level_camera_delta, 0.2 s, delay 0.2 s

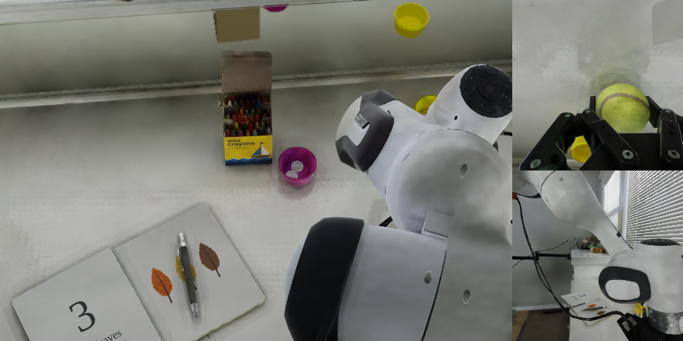R 252 1124 640, -4 97 25, -99 0 -14, 63. Camera 1149, 0 87 49, 100 0 0

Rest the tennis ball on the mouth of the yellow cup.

R500465500501499500460
